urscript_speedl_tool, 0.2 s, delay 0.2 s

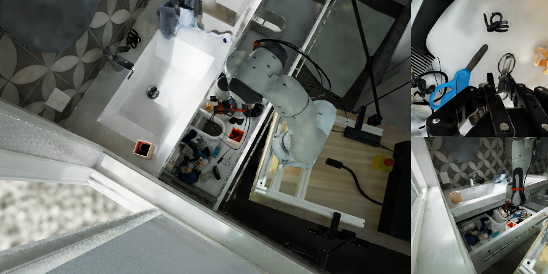R 91 1437 517, 1 99 12, -99 2 -11, 22. Camera 1194, 0 98 21, 100 0 0

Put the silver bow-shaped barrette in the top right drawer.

speedl(in_tool([0.006, -0.025, -0.073, 0.00, 0.00, 0.00]), a=5)
rq_move(254)
